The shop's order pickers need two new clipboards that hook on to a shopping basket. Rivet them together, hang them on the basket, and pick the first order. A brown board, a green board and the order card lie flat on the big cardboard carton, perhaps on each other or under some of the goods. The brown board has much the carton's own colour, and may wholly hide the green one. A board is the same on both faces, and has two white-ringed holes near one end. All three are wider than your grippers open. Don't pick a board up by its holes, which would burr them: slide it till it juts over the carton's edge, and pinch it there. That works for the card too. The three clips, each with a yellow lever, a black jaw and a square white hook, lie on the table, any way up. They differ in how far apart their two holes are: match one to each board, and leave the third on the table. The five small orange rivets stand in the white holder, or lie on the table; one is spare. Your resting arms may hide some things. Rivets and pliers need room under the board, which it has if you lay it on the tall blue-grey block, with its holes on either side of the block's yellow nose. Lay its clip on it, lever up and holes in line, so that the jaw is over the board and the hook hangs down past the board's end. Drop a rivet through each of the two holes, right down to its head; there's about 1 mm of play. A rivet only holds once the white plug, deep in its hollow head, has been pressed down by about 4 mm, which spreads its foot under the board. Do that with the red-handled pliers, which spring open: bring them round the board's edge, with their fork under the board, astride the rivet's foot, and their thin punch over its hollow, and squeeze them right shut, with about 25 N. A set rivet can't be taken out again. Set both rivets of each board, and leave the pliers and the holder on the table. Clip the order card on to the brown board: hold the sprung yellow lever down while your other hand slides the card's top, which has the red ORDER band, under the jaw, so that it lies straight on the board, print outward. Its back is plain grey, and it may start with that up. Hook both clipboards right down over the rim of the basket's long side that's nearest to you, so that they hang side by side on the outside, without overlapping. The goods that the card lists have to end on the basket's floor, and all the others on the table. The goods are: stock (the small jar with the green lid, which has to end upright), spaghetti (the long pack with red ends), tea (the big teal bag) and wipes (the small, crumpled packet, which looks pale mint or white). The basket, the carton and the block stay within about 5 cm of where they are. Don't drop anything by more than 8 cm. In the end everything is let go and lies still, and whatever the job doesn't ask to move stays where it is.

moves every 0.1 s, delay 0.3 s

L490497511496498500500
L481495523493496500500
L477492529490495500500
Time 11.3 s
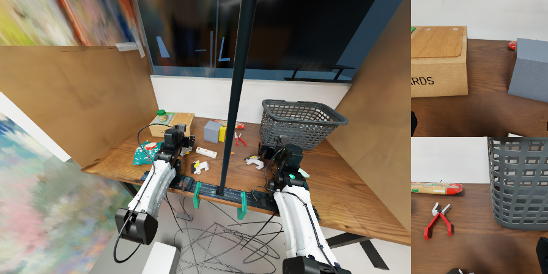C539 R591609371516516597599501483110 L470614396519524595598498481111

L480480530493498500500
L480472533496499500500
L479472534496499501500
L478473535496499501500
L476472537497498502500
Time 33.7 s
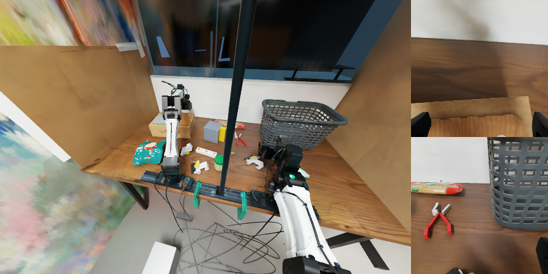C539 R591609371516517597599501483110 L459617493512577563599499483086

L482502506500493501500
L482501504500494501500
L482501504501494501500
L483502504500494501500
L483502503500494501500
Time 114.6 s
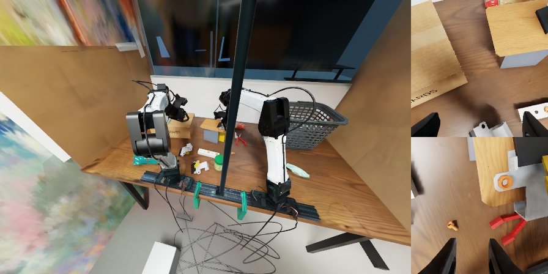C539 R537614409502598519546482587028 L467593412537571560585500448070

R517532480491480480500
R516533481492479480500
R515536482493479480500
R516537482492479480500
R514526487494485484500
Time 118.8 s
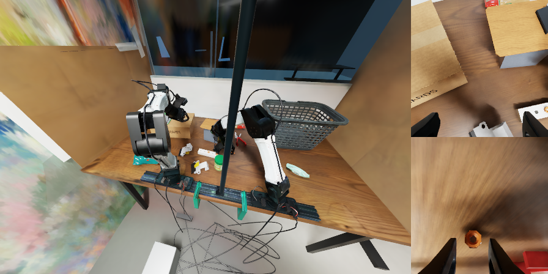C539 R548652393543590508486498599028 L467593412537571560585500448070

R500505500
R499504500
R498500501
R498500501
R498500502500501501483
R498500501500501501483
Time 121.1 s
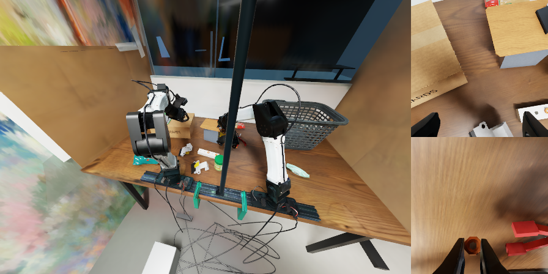C539 R552642398529595510497491599014 L467593412537571560585500448070

R491456529508501528500
R489453532508501528500
R488452533508502528500
R487454535508501528500
R488461533505501528500
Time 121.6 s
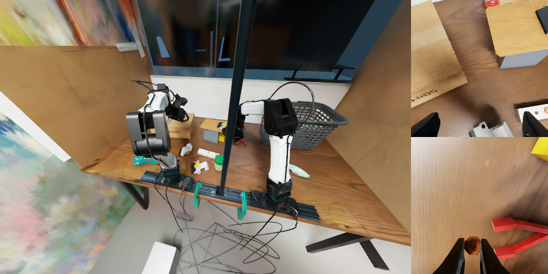C539 R553634406499599511508489599014 L467593412537571560585500448070

R487466534504501528500
R486466536504501528500
R485465536504501526500
R485465536505501525500
R487469531504501521500
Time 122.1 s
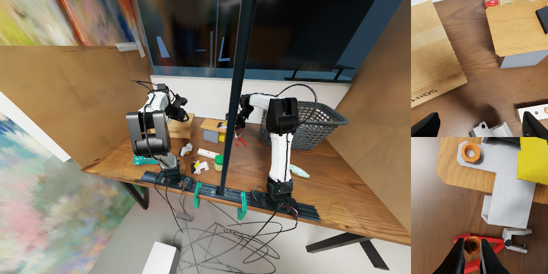C539 R550620422468593521518484597014 L467593412537571560585500448070

R485470520500502523500
R482469512496502525500
R484467519497503525500
R486466529499503523500
R490468533501503522500
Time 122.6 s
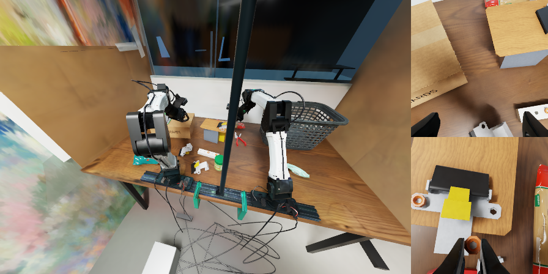C539 R545611436445580525524486596014 L467593412537571560585500448070

R493488518498503517500
R495504502495502512500
R496511492494501508500
R498505487494501506500
R498487488499501505500
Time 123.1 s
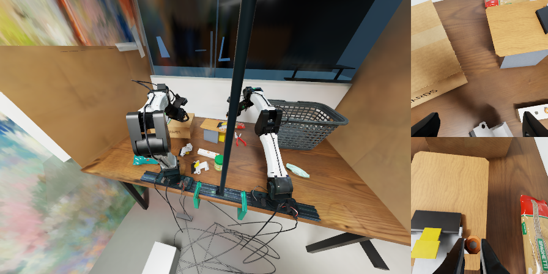C539 R541606447429565526530494595014 L467593412537571560585500448070

R498478492503501504500
R499480493504500503500
R498483494505500503500
R498484494505500502500
R498483494504500502500
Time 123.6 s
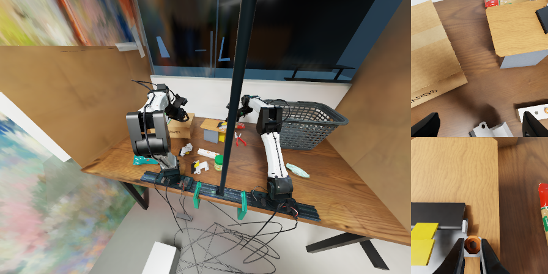C539 R540617445427564522531504595014 L467593412537571560585500448070

R498483496505500502500
R497484500507500502500
R498484499506500502500
R499484497504500501500
R499481495
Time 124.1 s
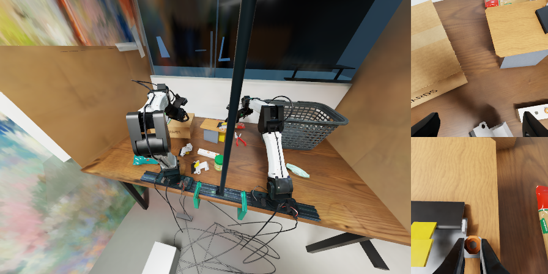C539 R540618446426562525531499595014 L467593412537571560585500448070

R499479496503500501500
R499478496503500501500
R499477496503500501500
R499479496503500501500
R499486497
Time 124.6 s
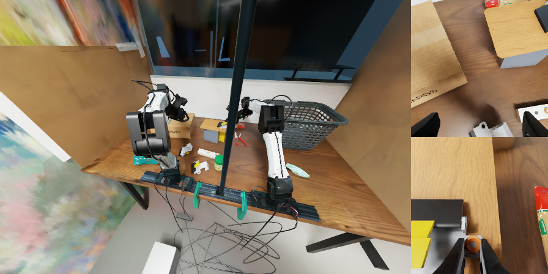C539 R539620446425561526532498595014 L467593412537571560585500448070

R499495498
R499502499
R500504500
R500503500
R499503500
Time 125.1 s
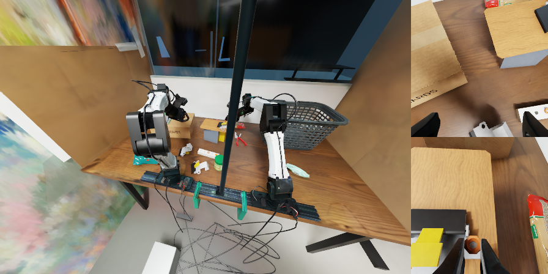C539 R539613445425560529532495595014 L467593412537571560585500448070

R499503500
R500503500
R500504500
R500503500
R500503500
R500503501
R500503500
R500503501
R500503501
R500503501
R500503501
R501503501
R500503500
R500502500
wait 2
R501505501
R501509502499500499500
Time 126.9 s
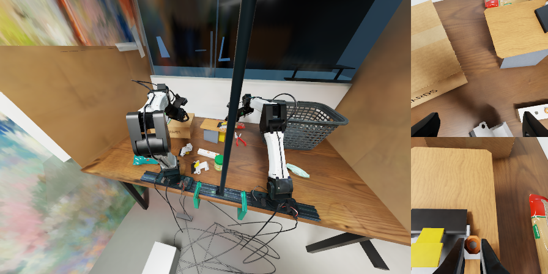C539 R539614445425560528532495595014 L467593412537571560585500448070

R501510502
R501510502499501498500
R501505502
R502507502
R503510502499501498500
R503513501497501498500
R502513500497501498500
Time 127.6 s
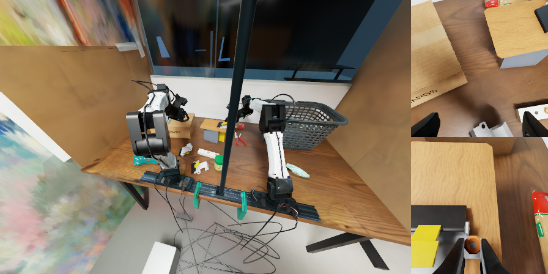C539 R539616445425560527532497595014 L467593412537571560585500448070

R502510501
R502508501
R502505501
R502503501
R502503501
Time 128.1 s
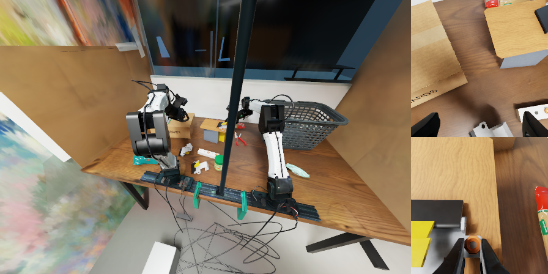C539 R539620446425561526532499595014 L467593412537571560585500448070

R502503501
R502503501
R502503501
R502502500
R501502500
R501502500
hold
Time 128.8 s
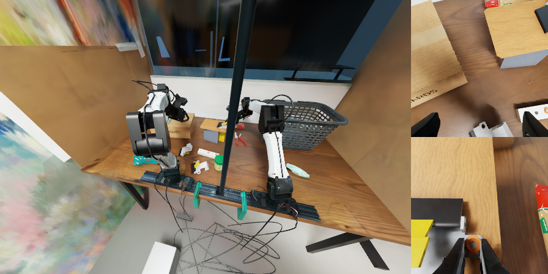C539 R540620446426561526532499595014 L467593412537571560585500448070

hold
hold
hold
hold
hold
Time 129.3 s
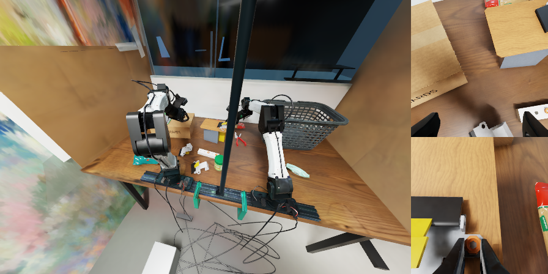C539 R540621446426562526533499594014 L467593412537571560585500448070

R500499500500499500514
R500499500500499500505
hold
R499498501
R499498501
R499498501
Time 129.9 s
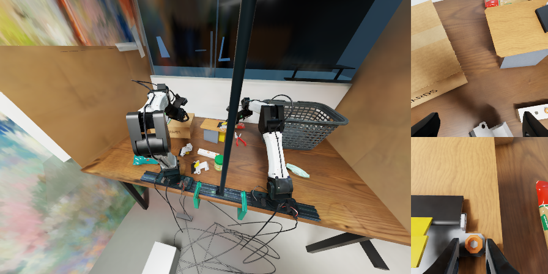C539 R540621445427563526533499594021 L467593412537571560585500448070

R499498501
R499491501502500501500
R500483500504500501500
R500476500505500501500
R499469500507500501500
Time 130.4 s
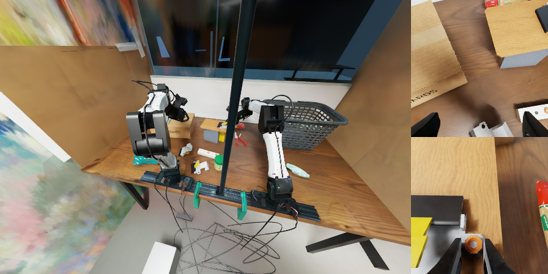C539 R540621446427563526532499595020 L467593412537571560585500448070

R500457502509500501500
R501446503512500501500
R501435505514500501500
R502431505515500501500
R508451491511505500540
R514472477506511500540
R519490466499515499540
